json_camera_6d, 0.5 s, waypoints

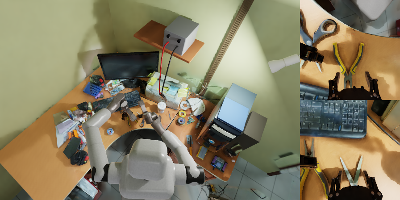R -71 133 1484, -26 -1 97, 92 -32 24, 57. L -200 152 1445, 4 59 81, -78 53 -34, 70. Camera 1356, 2 -53 -85
{"right": {"position": [-0.071, 0.133, 1.484], "rotation": [-0.307, -0.947, -0.093, 0.917, -0.321, 0.239], "gripper": 0.057}, "left": {"position": [-0.200, 0.152, 1.445], "rotation": [0.624, 0.616, -0.481, -0.780, 0.526, -0.339], "gripper": 0.070}}

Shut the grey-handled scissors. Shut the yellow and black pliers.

{"right": {"position": [-0.070, 0.134, 1.490], "rotation": [-0.313, -0.945, -0.096, 0.917, -0.327, 0.229], "gripper": 0.056}, "left": {"position": [-0.189, 0.156, 1.464], "rotation": [0.582, 0.651, -0.488, -0.813, 0.485, -0.323], "gripper": 0.070}}
